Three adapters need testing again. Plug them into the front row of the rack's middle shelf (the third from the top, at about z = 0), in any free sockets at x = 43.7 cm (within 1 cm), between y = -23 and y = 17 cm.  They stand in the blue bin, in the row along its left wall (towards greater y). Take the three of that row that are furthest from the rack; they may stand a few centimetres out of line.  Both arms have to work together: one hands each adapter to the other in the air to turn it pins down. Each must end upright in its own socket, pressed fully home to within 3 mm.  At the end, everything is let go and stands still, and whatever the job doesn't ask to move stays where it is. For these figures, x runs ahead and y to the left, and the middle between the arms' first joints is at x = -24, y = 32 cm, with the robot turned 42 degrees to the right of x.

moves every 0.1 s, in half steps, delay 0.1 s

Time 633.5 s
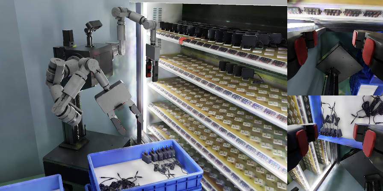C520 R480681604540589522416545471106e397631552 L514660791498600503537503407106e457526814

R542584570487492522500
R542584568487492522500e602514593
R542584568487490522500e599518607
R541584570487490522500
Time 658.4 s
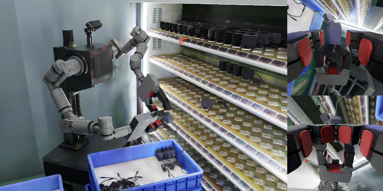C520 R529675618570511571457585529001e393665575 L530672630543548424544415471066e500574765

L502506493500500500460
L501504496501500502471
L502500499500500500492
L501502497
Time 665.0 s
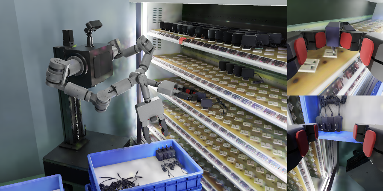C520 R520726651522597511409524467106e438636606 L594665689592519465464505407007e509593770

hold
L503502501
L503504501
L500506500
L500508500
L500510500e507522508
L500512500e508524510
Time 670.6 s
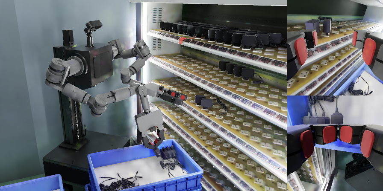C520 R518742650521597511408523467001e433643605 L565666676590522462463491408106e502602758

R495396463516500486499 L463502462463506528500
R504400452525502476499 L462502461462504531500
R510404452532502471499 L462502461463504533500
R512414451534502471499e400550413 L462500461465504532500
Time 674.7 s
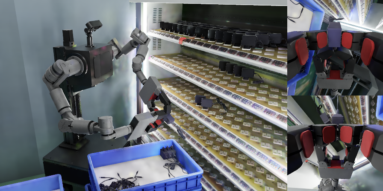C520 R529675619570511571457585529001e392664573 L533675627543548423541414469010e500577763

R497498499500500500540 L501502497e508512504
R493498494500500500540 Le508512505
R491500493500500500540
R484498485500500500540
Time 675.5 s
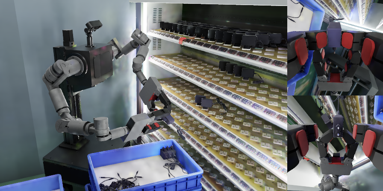C520 R524674612570511570457586529106e388663571 L533676626543548423541414469007e501578763

R480496482
R490498491
hold
hold
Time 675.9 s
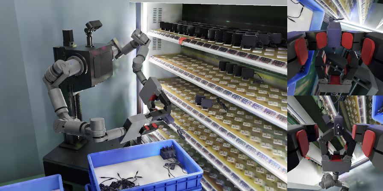C520 R521673609570511570457586529105e386662569 L533676626543548423541414469007e501578763

hold
L505496509504500492497
L509492518506502487497
L514486531511504477497
L522482543514504467497
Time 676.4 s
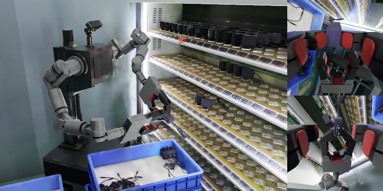C520 R521673609570511570457586529105e386662569 L534675629545548425535413466007e499576762

L527476552518504462497
L529474557523504458497
L532472559525502457497e477474489
L530472559525502457497e485486493
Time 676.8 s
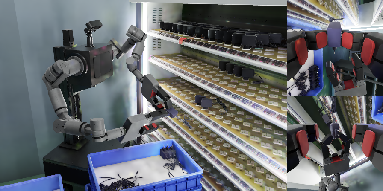C520 R521673609570511570457586529105e386662569 L539670641556544430508413452007e494568760

L529474562525502459497
L531472561528502460497
L530472559531502461497
L528474560531500461497e509512501
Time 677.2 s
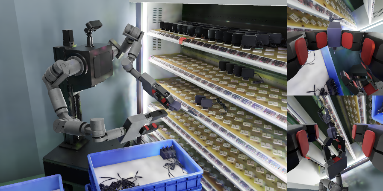C520 R521673609570511570457586529105e386662569 L546665654568538437482426435007e489565757

L531476561531498463497e515518501
L532478563534498464497
L529476562534498464497
L529474562534498466497e513518500
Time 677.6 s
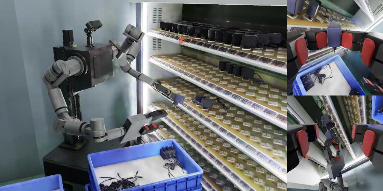C520 R521673609570511570457586529105e386662569 L553659668578532446465452420007e490567757

L532478565535496468497e514518503
L537478567535496468497
L545482577538494469497
L552484585538494471497e513510506
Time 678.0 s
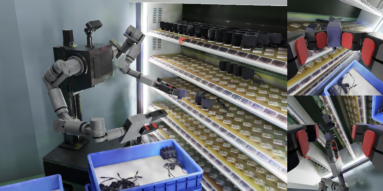C520 R521673609570511570457586529105e386662569 L560654681586524456458485410007e492570757

L565502585524496483497e534512530
L575520583510498492497
L573528567
L568528552
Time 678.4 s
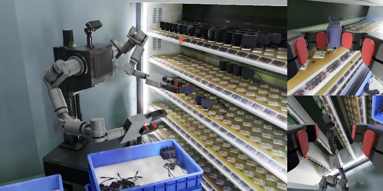C520 R521673609570511570457586529105e386662569 L575656700590520462460505408007e497572762

L555524535e551530558
L546522521e550536561
L533516514
L519510510
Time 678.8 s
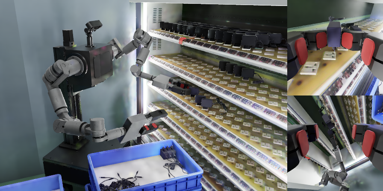C520 R521673609570511570457586529105e386662569 L586661707590521461460504409007e506577772

L508504504
Le509510514
Le509510514
hold
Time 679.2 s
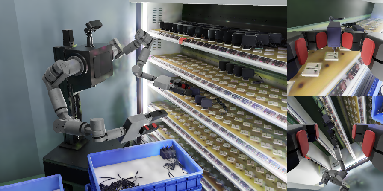C520 R521673609570511570457586529105e386662569 L588662708590521461460505409007e507578775

hold
hold
L499506498
L497512499501498502497
L497514499
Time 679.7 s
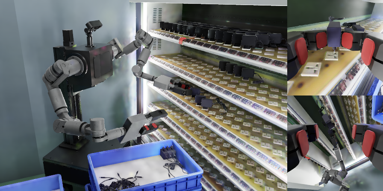C520 R521673609570511570457586529105e386662569 L588663707590521462460504408007e508579776

L499512498501498502497e513524512
L499508498e515524518
L501504502
hold
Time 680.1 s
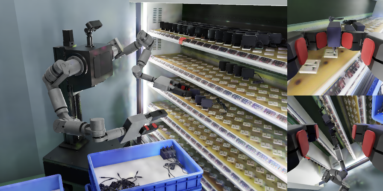C520 R521673609570511570457586529105e386662569 L587665707590522463461504408007e510582777

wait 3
L500502500
L500504500
L500508500
L500510500
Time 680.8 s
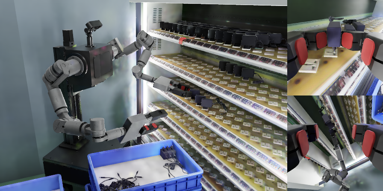C520 R521673609570511570457586529105e386662569 L587666707590522463461504408007e510583777

L500512500
L500512500e509522507
L500512500e510526509
L500516500
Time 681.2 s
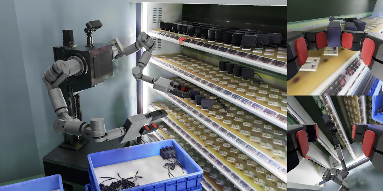C520 R521673609570511570457586529105e386662569 L587668707590522463461505408007e511586777

L500516500
L500516500
L500516500
L498516501
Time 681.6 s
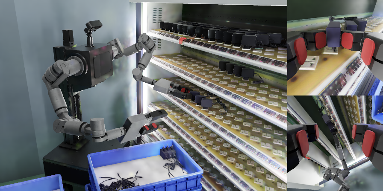C520 R521673609570511570457586529105e386662569 L588670707590521463461504408003e512589778

L498514501e507522506
L498514501e508522510
L498512501
L498506501
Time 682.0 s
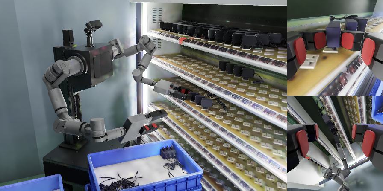C520 R521673609570511570457586529105e386662569 L588671707591520463461505408003e512592778

L498502501
L498496501
L499494503
L500492500
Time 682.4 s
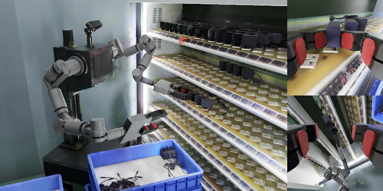C520 R521673609570511570457586529105e386662569 L588671707590521463461505408003e513592778

hold
hold
hold
hold
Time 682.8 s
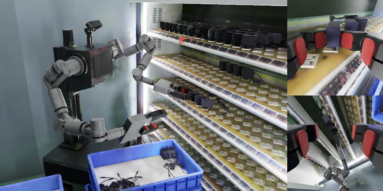C520 R521673609570511570457586529105e386662569 L588671707590522463461504408003e512591779

L500500500500500500540
L499500503500498500540
L494500502500500500540
L492500503500500500540
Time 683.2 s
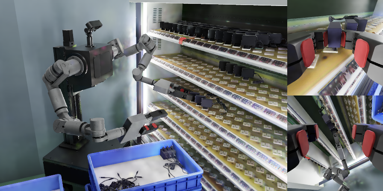C520 R521673609570511570457586529105e386662569 L587671707590522463462504408055e512591779

L485496505500500500540
L478494510500500500528
L460488513500490500509
L445482512500482500500
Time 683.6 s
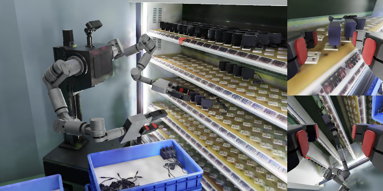C520 R521673609570511570457586529105e386662569 L583670709591522464463504407106e512591777

L433482492500482500500
L431482474500482500500
L444488469502488499500
L459492468502492499500
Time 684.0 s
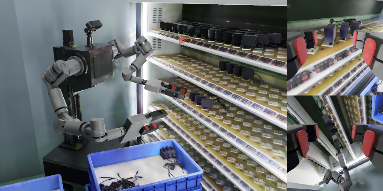C520 R521673609570511570457586529105e386662569 L572666707595521475474504404106e506595764

L473496478500494500500
L482498485
L492500495
hold
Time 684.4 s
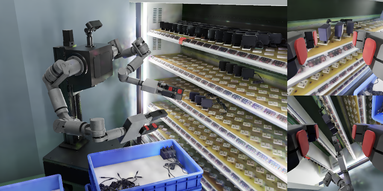C520 R521673609570511570457586529105e386662569 L565664701595521479477504403106e501597757

hold
hold
hold
hold
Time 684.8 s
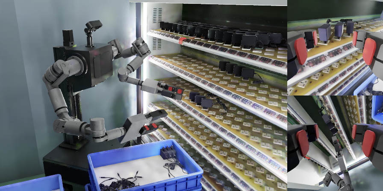C520 R521673609570511570457586529105e386662569 L565664701595521479477504403106e501597756

hold
hold
hold
hold
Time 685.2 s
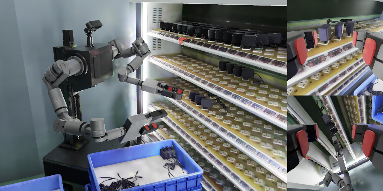C520 R521673609570511570457586529105e386662569 L565664701595521479477504403106e501597756

hold
hold
hold
hold
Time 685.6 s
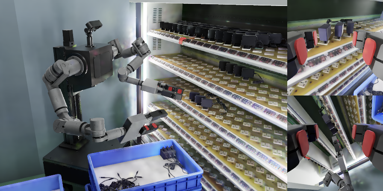C520 R521673609570511570457586529105e386662569 L565664701595521479477504403106e501597756

done
